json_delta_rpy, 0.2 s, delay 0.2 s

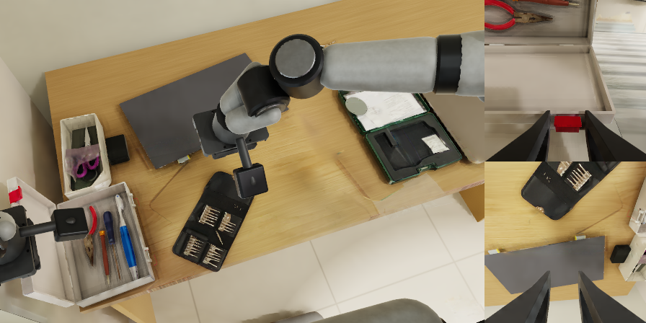R 384 15 221, 21 12 -97, -11 99 10, 24. L 274 353 194, -1 11 -99, -99 -12 -1, 30. Camera 27 74 851, 45 -12 -88, -25 -97 0

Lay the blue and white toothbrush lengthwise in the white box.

{"right": {"position": {"x": -0.1, "y": 0.7, "z": -0.1}, "rotation": {"roll": -0.4, "pitch": -0.1, "yaw": -0.5}, "grip": 0.26}, "left": {"position": {"x": 1.0, "y": -18.5, "z": 0.9}, "rotation": {"roll": 1.2, "pitch": 0.1, "yaw": 0.5}, "grip": 0.27}}
